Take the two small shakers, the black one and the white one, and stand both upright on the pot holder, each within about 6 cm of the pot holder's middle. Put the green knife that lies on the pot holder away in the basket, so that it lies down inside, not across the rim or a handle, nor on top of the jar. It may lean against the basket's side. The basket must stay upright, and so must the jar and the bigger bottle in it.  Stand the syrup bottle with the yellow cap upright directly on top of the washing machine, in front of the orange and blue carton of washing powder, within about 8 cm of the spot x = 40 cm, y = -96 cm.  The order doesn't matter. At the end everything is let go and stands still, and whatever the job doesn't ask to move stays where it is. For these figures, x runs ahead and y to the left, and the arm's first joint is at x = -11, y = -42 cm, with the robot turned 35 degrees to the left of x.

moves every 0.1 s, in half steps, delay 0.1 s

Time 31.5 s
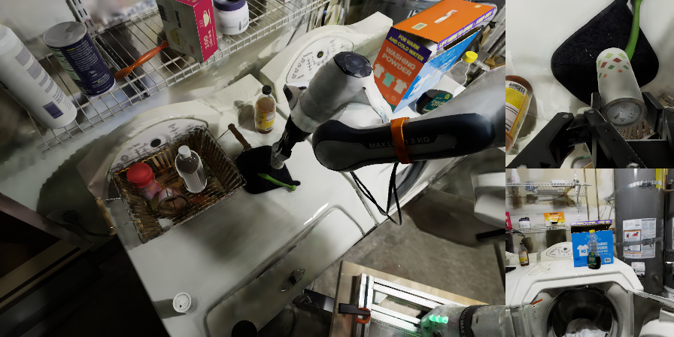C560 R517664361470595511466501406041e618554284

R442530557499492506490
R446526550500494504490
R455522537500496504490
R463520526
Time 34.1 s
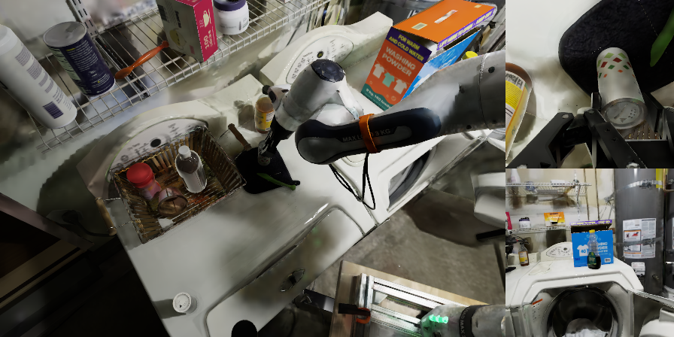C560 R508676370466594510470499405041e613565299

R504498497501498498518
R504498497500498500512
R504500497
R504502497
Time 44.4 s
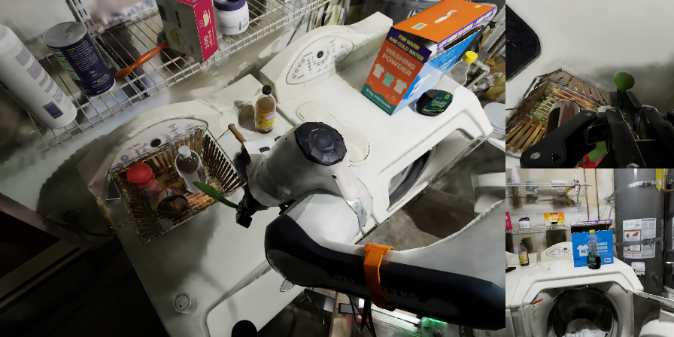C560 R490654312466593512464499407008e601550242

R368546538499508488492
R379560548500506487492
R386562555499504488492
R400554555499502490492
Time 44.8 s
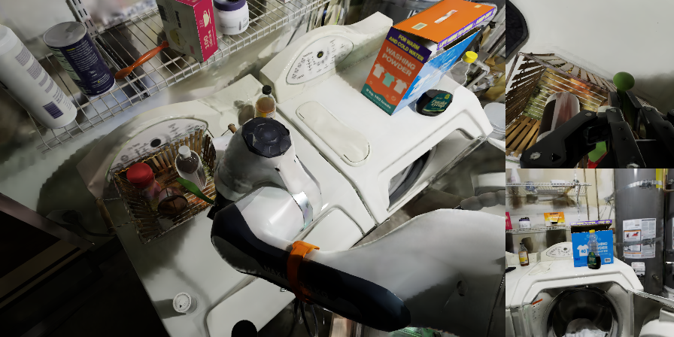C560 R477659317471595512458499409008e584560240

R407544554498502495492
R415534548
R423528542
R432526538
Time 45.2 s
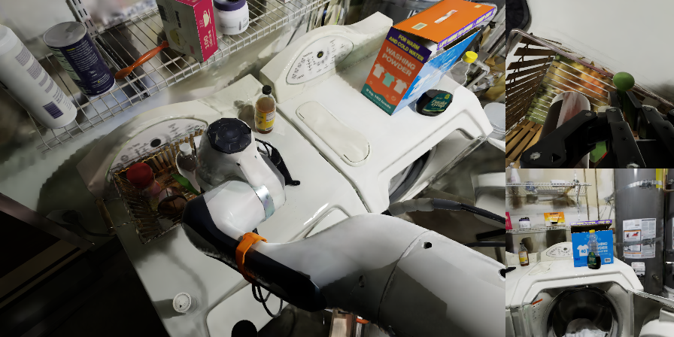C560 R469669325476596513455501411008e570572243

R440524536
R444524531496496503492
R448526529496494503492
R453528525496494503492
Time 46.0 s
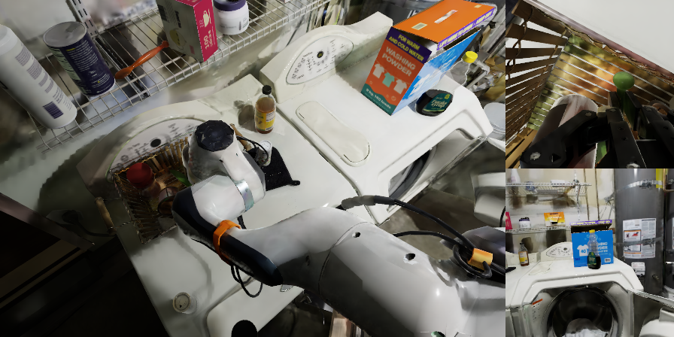C560 R463681335478597513453502412008e561584249

R462530500497492505492
R460526499498492508492
R458522498500492509492
R457516495500492509492
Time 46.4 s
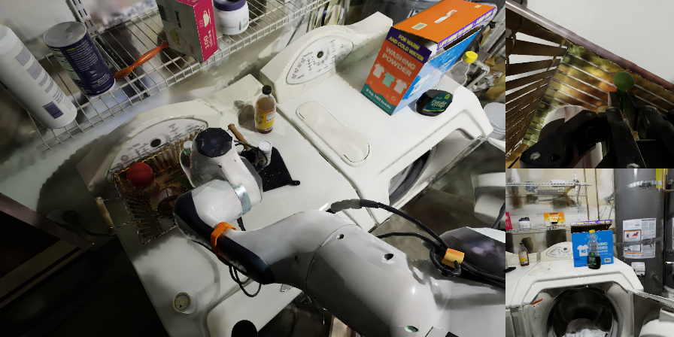C560 R464689335479597513453502412008e559588250

R458512493498492508492
R459502492498492508492
R460496490497490510492
R461492488497490510492
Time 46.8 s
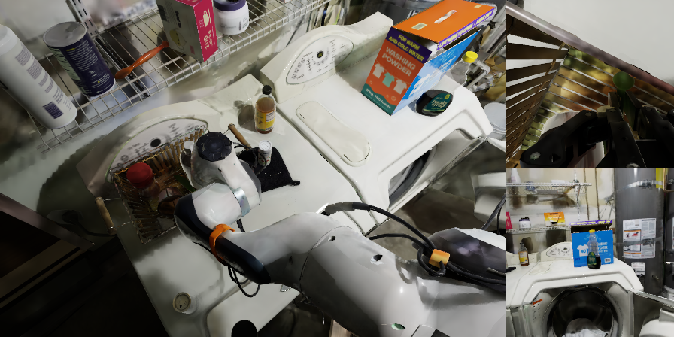C560 R463692336479597514453502412008e558590251

R462490486498490508492
R462490486496492507492
R464488487496492507492
R467490489496492507492
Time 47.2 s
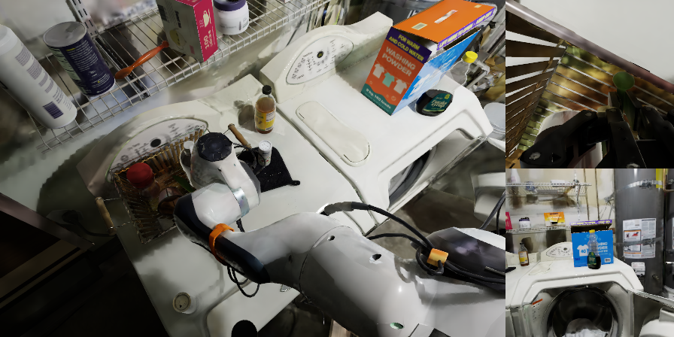C560 R462692336478597513454501411008e558591251

R478490495497494505492
R488492501
R496494503
R501496503
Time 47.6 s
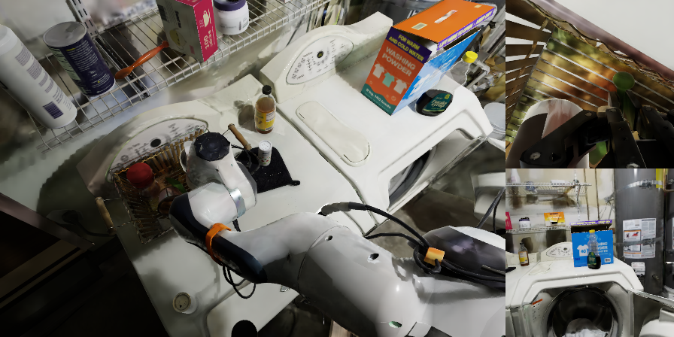C560 R458691335475596511457499410008e558591252

hold
hold
hold
hold
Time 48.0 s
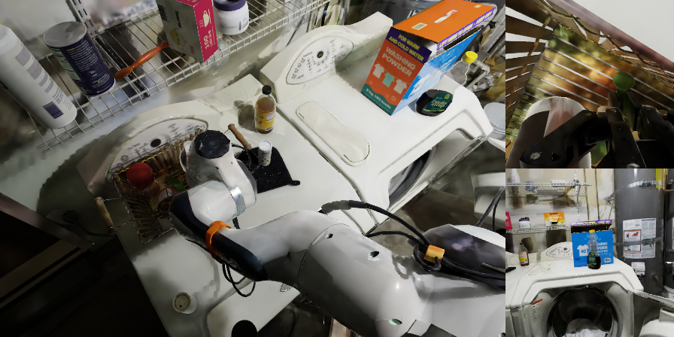C560 R458691335475596511457499410008e558591252

hold
hold
R501500498501502498514
R501500498501502498512
R501498498501502498512
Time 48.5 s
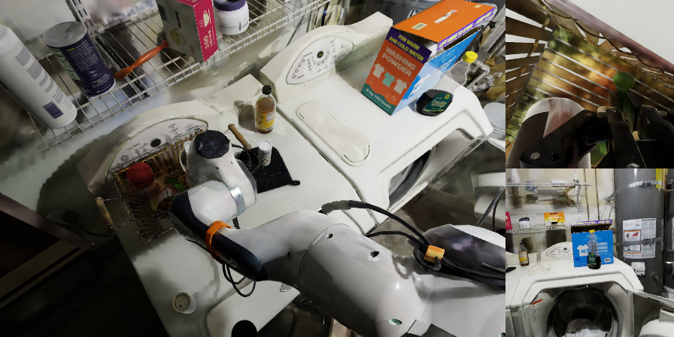C560 R458691335475596511457499410012e558591252

R502500501
hold
hold
hold
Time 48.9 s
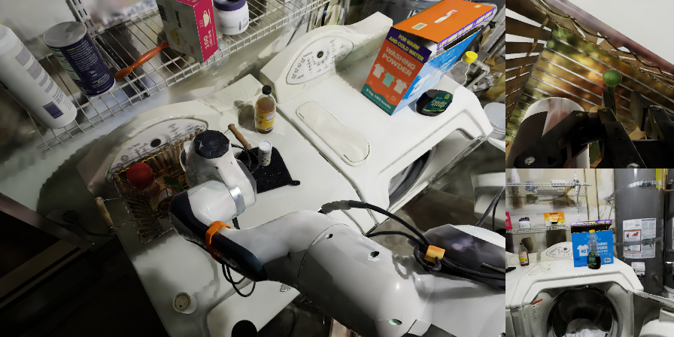C560 R458691334475596510457498410021e558591252

hold
hold
hold
hold
R503486499
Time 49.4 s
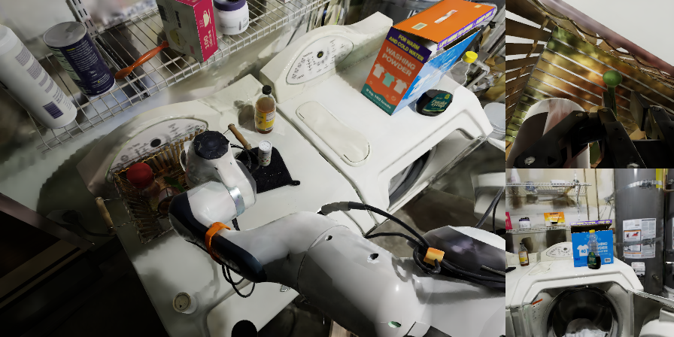C560 R458691335475596511456499410021e558592252

R504470500
R505456498
R506446494
R508438486
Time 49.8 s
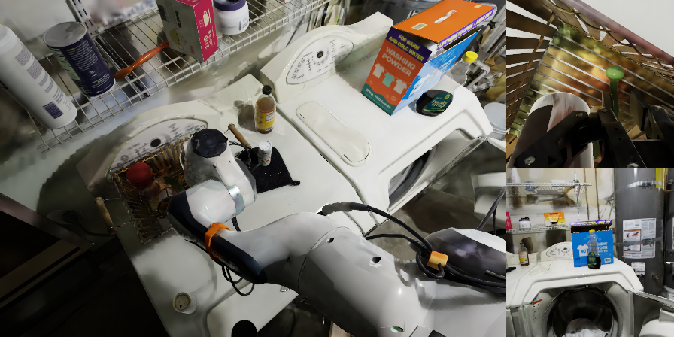C560 R458688335476596513456501410021e558591251

R511432479496500503500
R513424468496502503500
R516418461496504503500
R519414449496506503500
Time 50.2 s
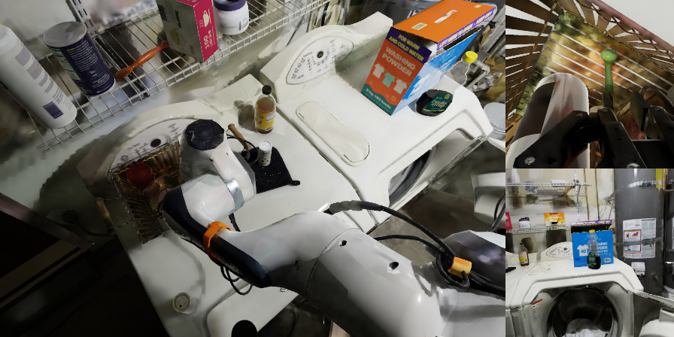C560 R457678334476596514455501411021e560587249

R522412439495506504500
R522414417495508504500
R524418397495508504500
R526432367495510502500
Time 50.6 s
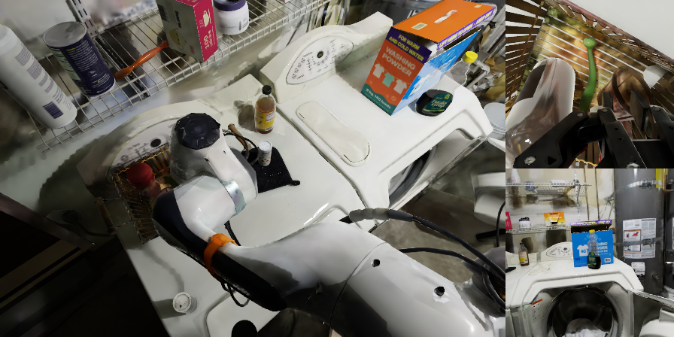C560 R456664327474595516452502412021e564581242

R529446345495510502500
R533466329495512502500
R537480327496512503500
R537496329495512504500
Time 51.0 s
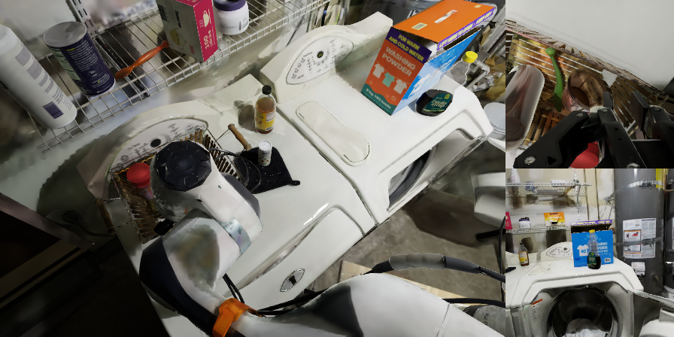C560 R455654305474595518447502415021e571573229

R537504338497512505500
R535516355498510504500
R533524370498510504500
R527536394500508504500
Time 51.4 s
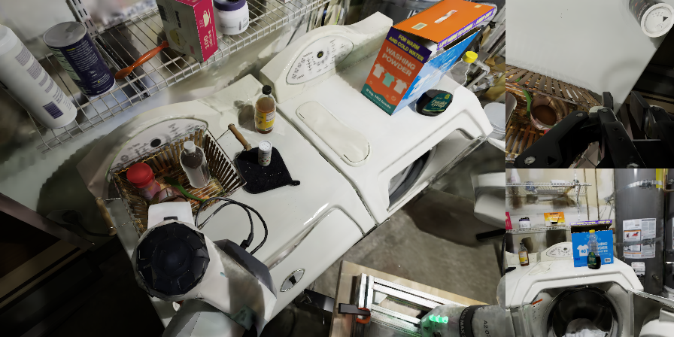C560 R457651278473594520442501418021e580570216

R522544412501508503500
R516556445501508503500
R511566472502506501500
R507564499
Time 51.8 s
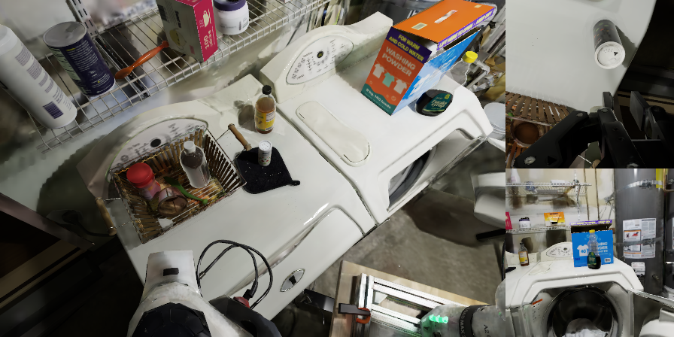C560 R458655262473594520439500421021e585570209

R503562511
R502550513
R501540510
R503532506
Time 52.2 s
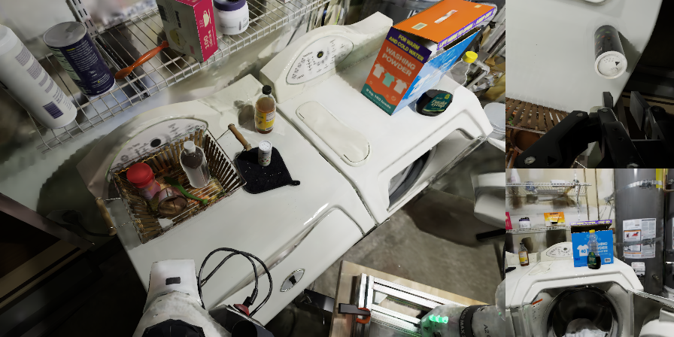C560 R458659262474594522438502421021e584572208

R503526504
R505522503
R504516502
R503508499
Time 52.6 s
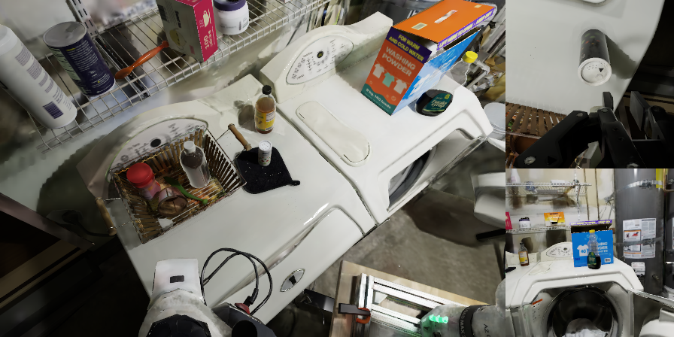C560 R458662263473594522437500422021e583572208

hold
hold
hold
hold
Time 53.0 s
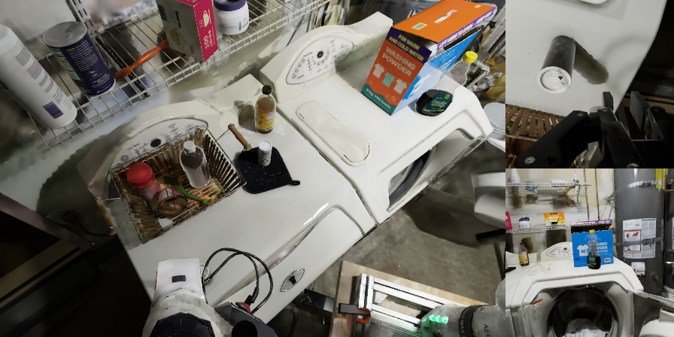C560 R458663263473594522438500422021e583573208

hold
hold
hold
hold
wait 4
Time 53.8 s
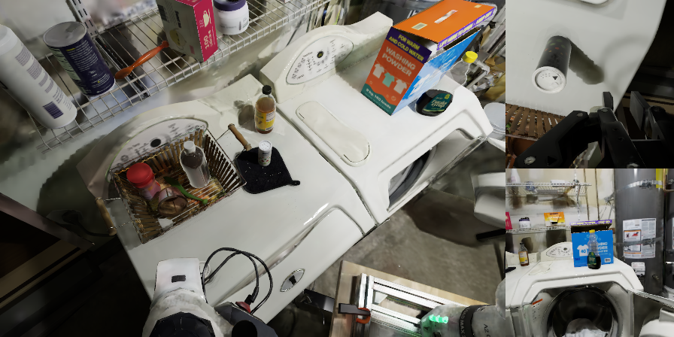C560 R458663263473594521438500421021e583572208

hold
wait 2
R513500509500500500538
R522500519500500500538
R539502537500500500536
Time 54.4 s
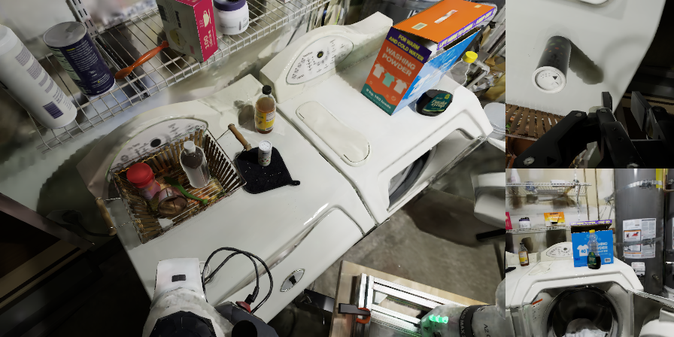C560 R458663263473594521438500421027e583572208

R552502551500502500527
R560512557500502500519
R563522561499500502511
R551538553
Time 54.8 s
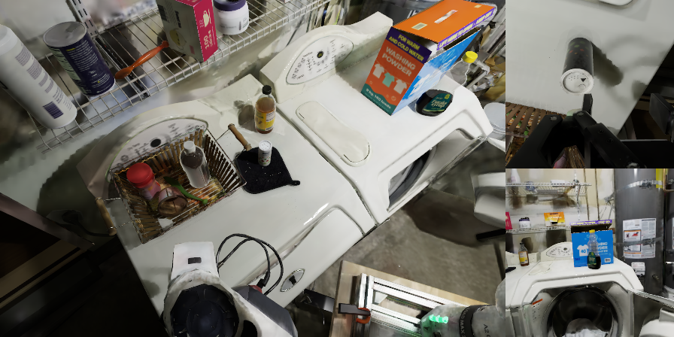C560 R465664271473594521438500422057e585569210

R541550547
R518556535
R500560525
R488558518
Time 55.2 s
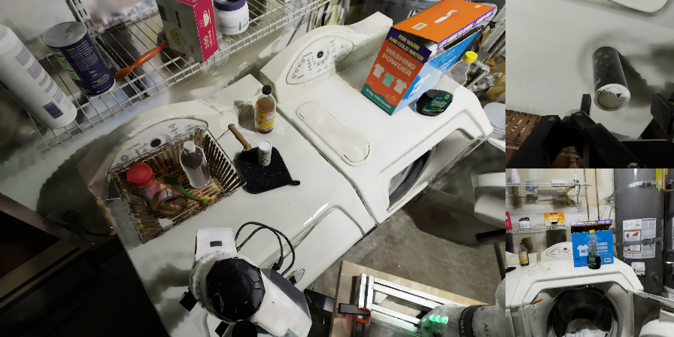C560 R471671278473594520438499421058e585568212

R482554517
R482548517
R479542518506500501500
R475534516506500501500
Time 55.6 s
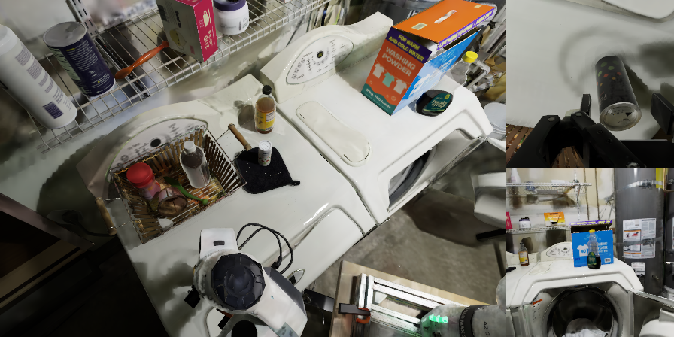C560 R471678279473594518438498421058e581570214

R474528515506500501500
R475520514506502501500
R477514513506502501500
R480510512
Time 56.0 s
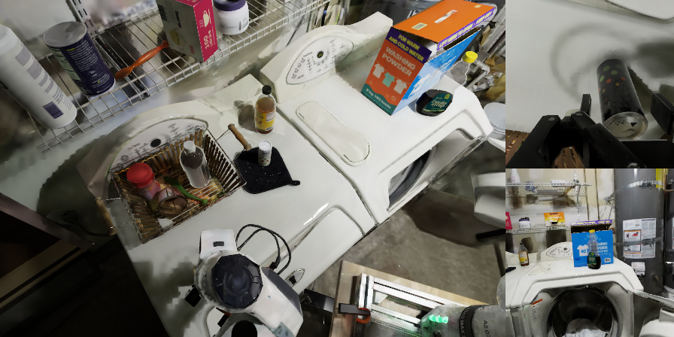C560 R470681280473594519438498421058e579571215

R481508510
R481506510
R484506509
R487506507
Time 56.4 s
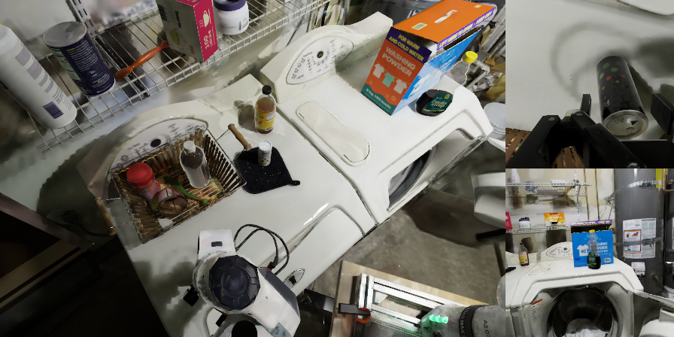C560 R469682280472594520438499421058e578573214

R494504503
hold
hold
R501496498
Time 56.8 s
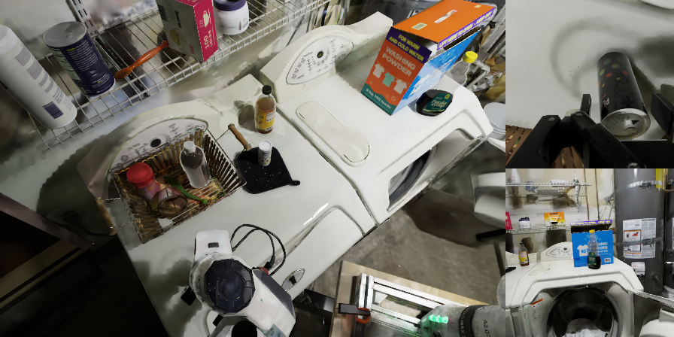C560 R467683281473594522438500421058e577575213

R501496498
R503496499
R504496497
R504498497
R504498497
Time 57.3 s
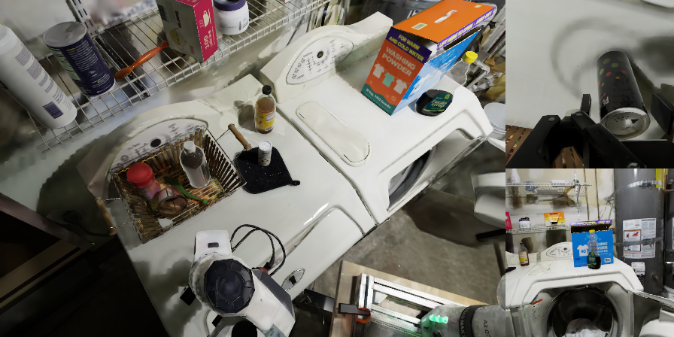C560 R467683281472594522438500422058e577575213

R504498497
R504498497
R504498497498498499460
R504498497498498499460
R504498497498498499460
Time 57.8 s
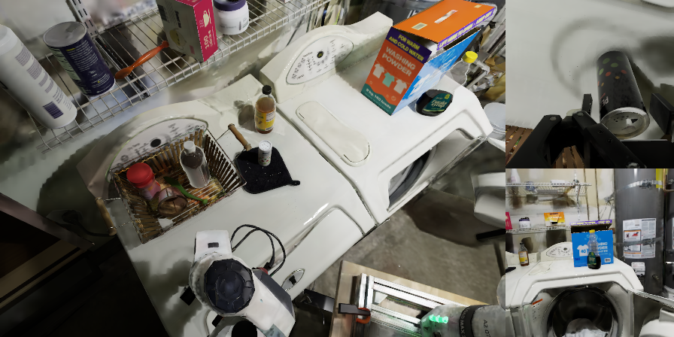C560 R467682281472594522438500422047e577575213

R504498497498498499460
R504500500499498497460
R504502500499498497460
R504502500499498497460
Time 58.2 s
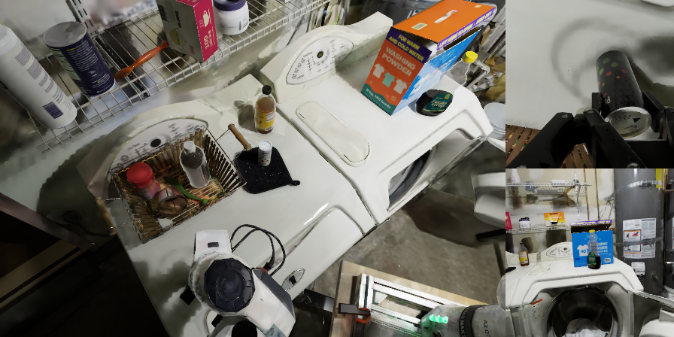C560 R467682281472594521438499422041e577574213

R504502500
R505502498
R505502498
hold
R503486499
R500472500
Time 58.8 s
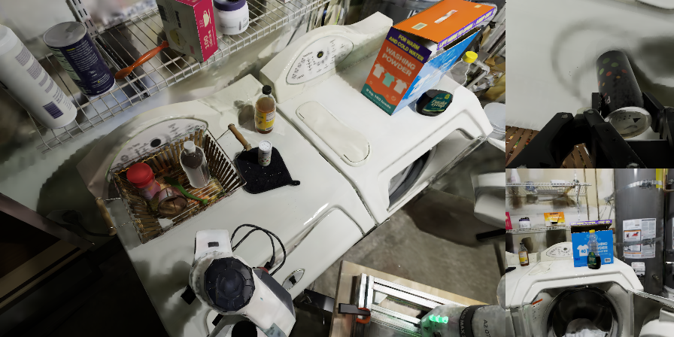C560 R467682281473594521438500422041e577574214

R504450505500502500490
R506432510
R521428525502506501490
R537434541499510502490
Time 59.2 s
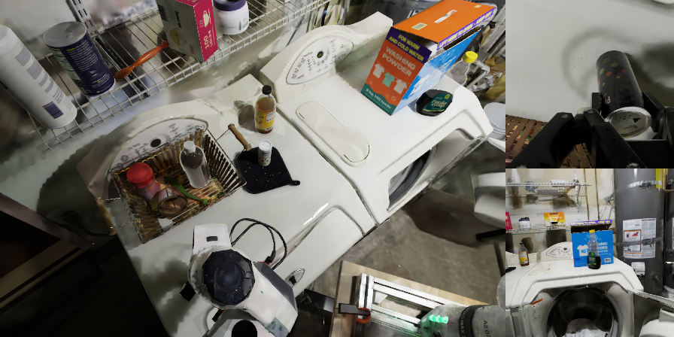C560 R468676283473594521439500421041e579571215

R561448567499512502490
R581458587500514500490
R595470599500514500490
R602474602500512500490
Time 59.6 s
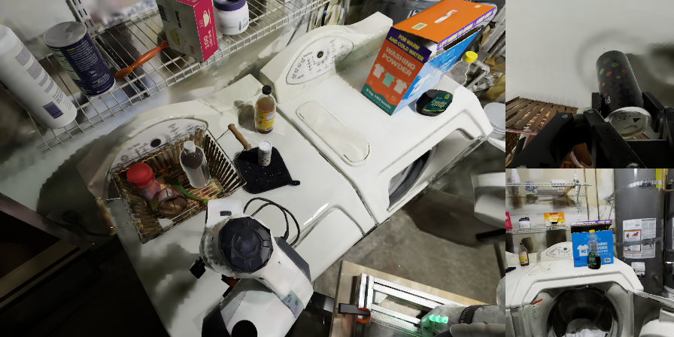C560 R476668294474594522435500424041e583566218

R605480604499510502490
R605482604501510503490
R602484602503510504490
R598486601504510505490
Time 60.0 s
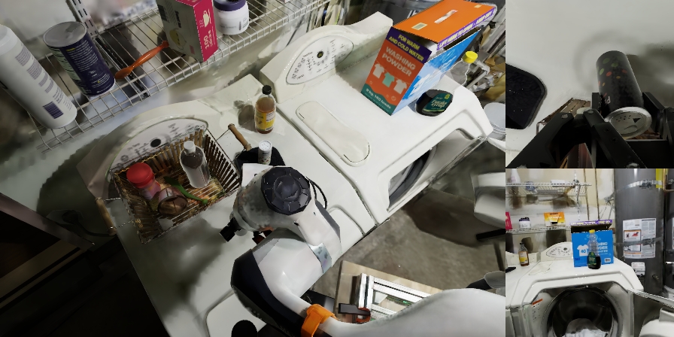C560 R492666311477595522430500428041e588560224

R590486599504510505490
R583486599505510503490
R565488603505508503490
R549490608507508504490
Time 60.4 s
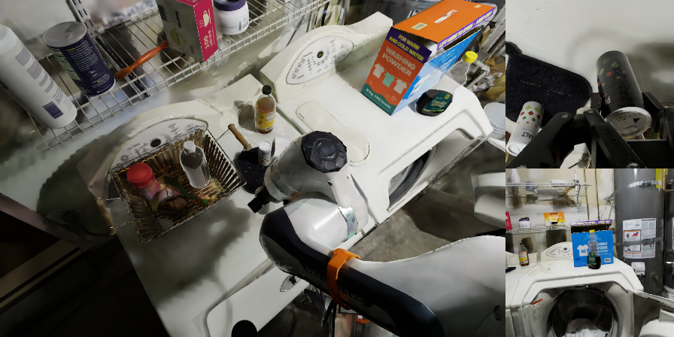C560 R507665325478595522427499432041e591556230

R528498608507508504490
R510506608508508502490
R492512600508508502490
R483516595508508502490
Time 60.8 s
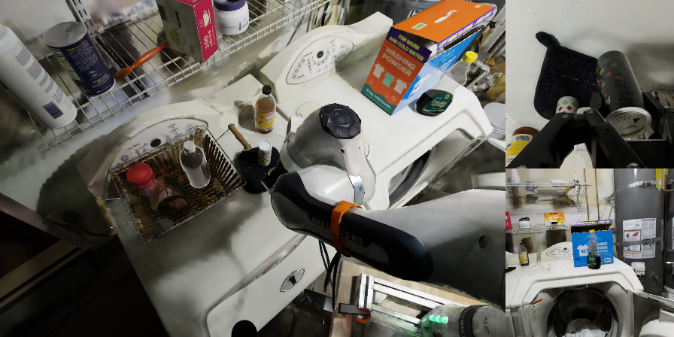C560 R514666340478595522424498435041e590555239

R479522586508508502490
R480530580509508500490
R481540565510506499490
R480548553511506497490
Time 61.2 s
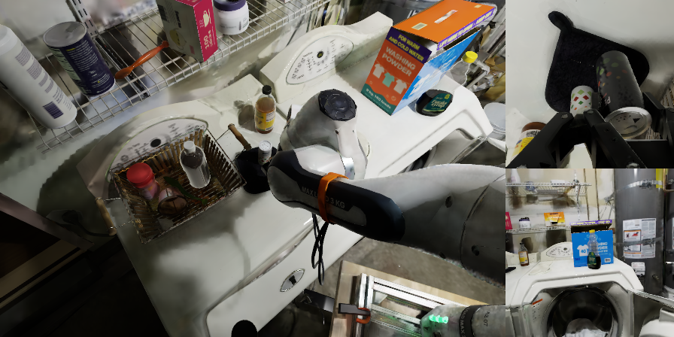C560 R514668350477595522423496437041e585558246

R481548540511504497490
R482546533511504497490
R482536529512504499490
R485528528512504499490
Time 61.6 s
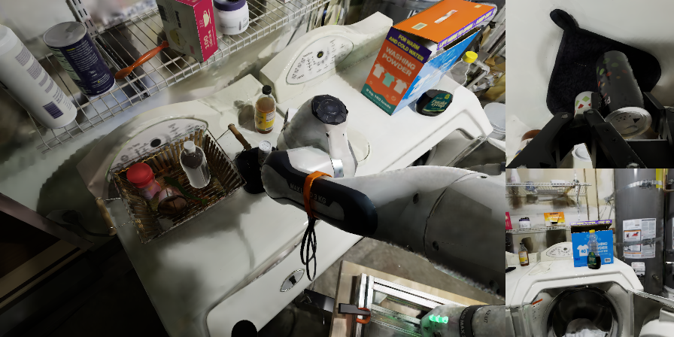C560 R514675352478595522422497437041e581561248

R485518528512504499490
R485510528511504501490
R485504528511504501490
R486502526511502501490
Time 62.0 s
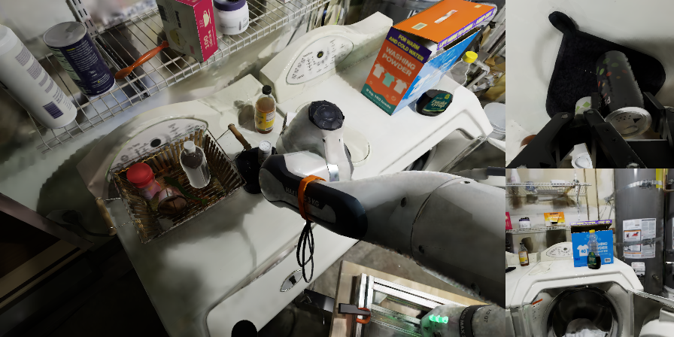C560 R514677352479595523422497438041e579563248

R486502526509502500490
R486502526509502500490
R488504523509502500490
R491506516507502499490
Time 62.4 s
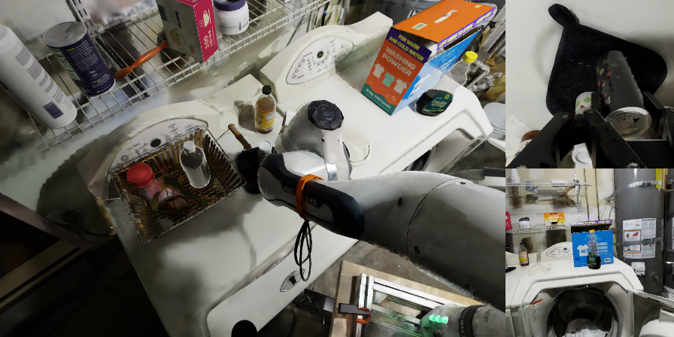C560 R513677354478594525422498438041e578564248

R495506509
R498502504
hold
R504498497
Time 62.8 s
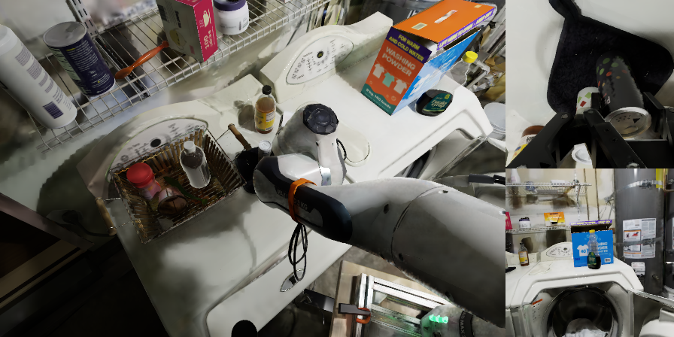C560 R511678356479594528422500438041e575566247

R504496497
R504496497
R504496497
R504496497
R504496497
R502498496
R503498495
R501498494
R501498494
R501498494497500501517
R503498495497500501517
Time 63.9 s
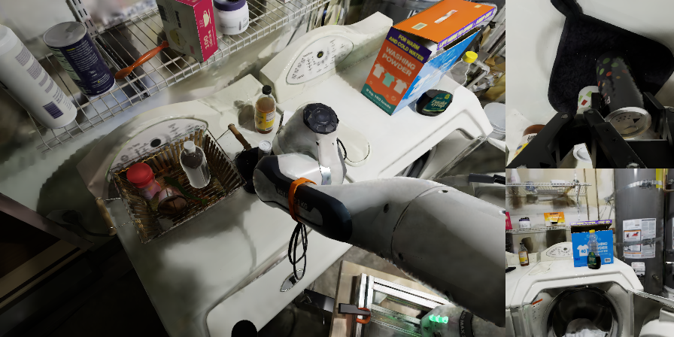C560 R512678356479594528421500438041e575566247

R503500495498500499517
R503502495498500499512
R503502495
R502504496
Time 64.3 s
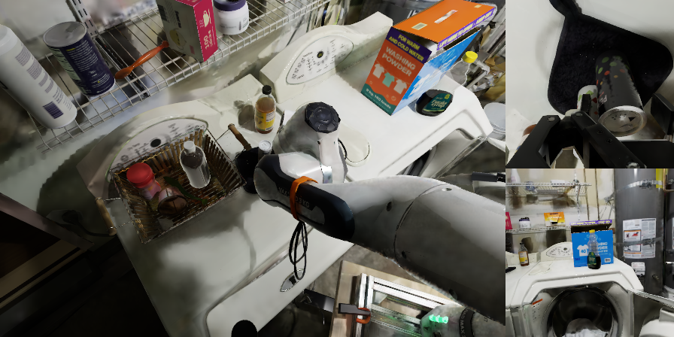C560 R512677356478594527421499438058e576566247

R502502496
hold
hold
hold
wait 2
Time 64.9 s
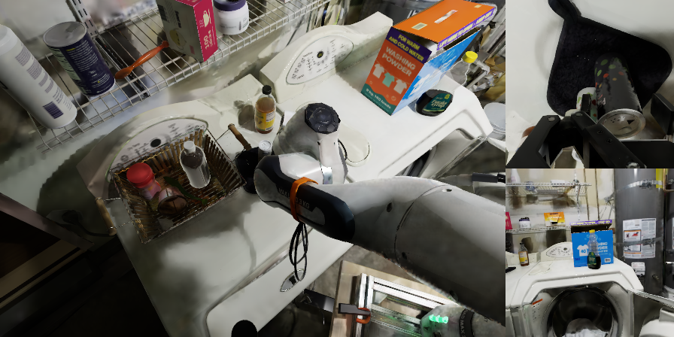C560 R512678355478594527421499438058e576565247

R503488499
R504476497
R503464495
R503456490
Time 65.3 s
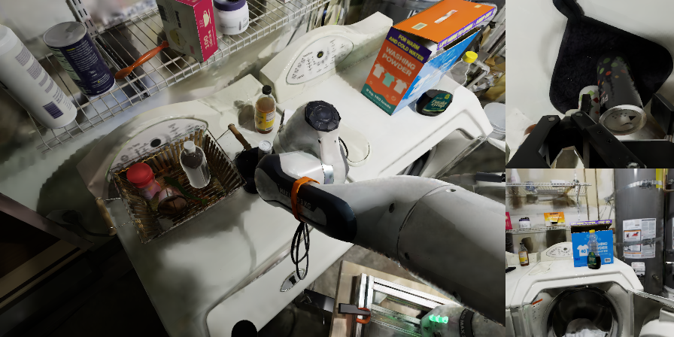C560 R512676356479594527422501438058e577565246

R505448487
R506442485
R507436483
R509434484
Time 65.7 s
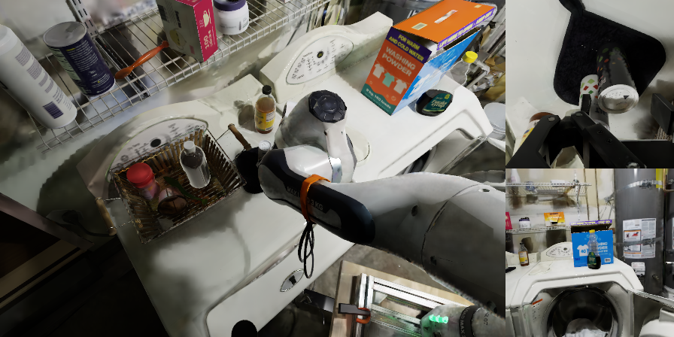C560 R513668355479594528422501438058e580562244

R509440484
R506448485
R505462487
R503472490
